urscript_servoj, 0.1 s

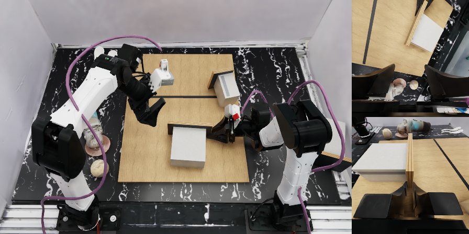R joints 11 114 32 54 -75 -26, 300 -97 32, 7 99 -13, 100 -7 0, 13. L joints -22 100 92 -67 32 39, 299 112 174, 2 -58 -82, -90 -36 23, 90. Camera -185 28 953, 51 0 -86, 0 -100 0
servoj([0.1949, 1.9977, 0.5582, 0.9430, -1.3025, -0.4579]) # right
rq_move(218) # right
servoj([-0.3786, 1.7378, 1.6067, -1.1758, 0.5579, 0.6796]) # left
rq_move(2) # left

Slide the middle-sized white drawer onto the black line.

rq_move(255) # right
servoj([-0.4845, 1.8292, 1.6798, -1.1639, 0.4327, 0.8631]) # left
rq_move(4) # left
